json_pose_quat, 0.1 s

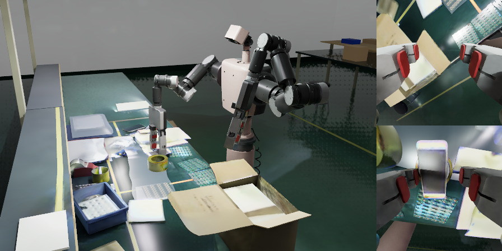R 440 -188 30, 2 1 -100, 18 -98 0, 103. L 299 457 314, 28 0 -96, -65 -74 -19, 105. Camera 908 1615 865, -32 -88 -34, -94 34 0
{"right": {"position": [0.440, -0.188, 0.030], "rotation": [0.003, -0.996, -0.089, -0.011], "gripper": 0.103}, "left": {"position": [0.299, 0.457, 0.314], "rotation": [0.054, -0.923, 0.358, -0.131], "gripper": 0.105}}

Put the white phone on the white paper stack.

{"right": {"position": [0.440, -0.188, 0.028], "gripper": 0.104}, "left": {"gripper": 0.106}}
